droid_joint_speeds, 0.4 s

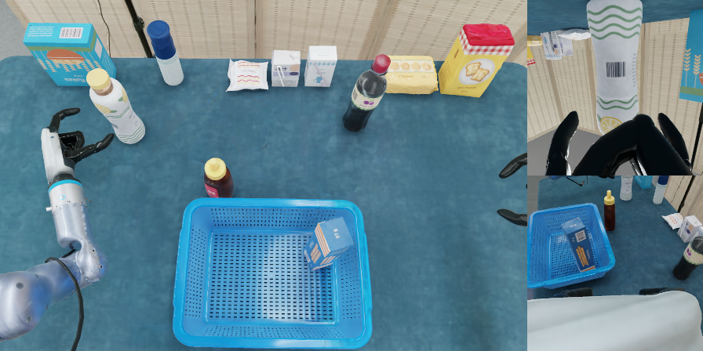R joints 6 -28 48 -111 -61 19 30, 410 -351 305, 19 76 -62, 97 -24 0, 52, tips -14 89 123, -27 132 142, -29 79 90, -40 82 72, -55 80 61. L joints -66 -101 24 -47 -11 61 -62, 590 355 125, 82 -57 0, 57 82 3, 87, tips 20 78 134, 33 151 139, 32 78 86, 43 81 68, 57 78 58. Camera 214 4 832, 37 0 -93, 4 -100 2

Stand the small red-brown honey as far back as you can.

[0.00, 0.00, 0.00, 0.00, 0.00, 0.00, 0.00, 0.44, -0.001, -0.002, 0.002, 0.000, 0.000, 0.000, 0.000, 0.000, 0.000, 0.000, 0.000, 0.000, 0.000, 0.000, 0.000, -0.45, 0.23, -0.35, -1.04, -0.50, 0.81, 0.41, 0.09, 0.000, 0.000, 0.000, 0.000, 0.000, 0.000, 0.000, 0.000, 0.000, 0.000, 0.000, 0.000, 0.000, 0.000, 0.000]
